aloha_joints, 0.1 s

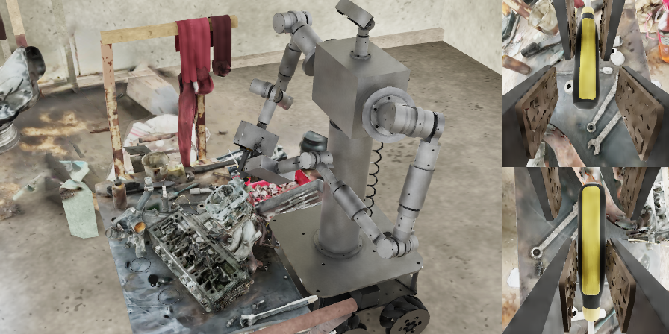R joints 105 -101 -113 -123 8 85 -49, 324 -82 177, 54 36 -76, 82 -1 57, 19. L joints 71 98 -35 -113 -1 54 22, 323 -38 179, 40 -71 -58, -82 1 -57, 39. Camera 869 1469 1317, -29 -77 -56, -94 35 0
[1.246, 1.710, -0.606, -1.973, -0.014, 0.947, 0.386, 0.50, 1.824, -1.754, -1.980, -2.151, 0.148, 1.485, -0.853, 0.24]

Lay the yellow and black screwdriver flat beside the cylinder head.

[1.247, 1.710, -0.605, -1.973, -0.011, 0.945, 0.386, 0.00, 1.824, -1.754, -1.980, -2.151, 0.148, 1.485, -0.852, 0.00]
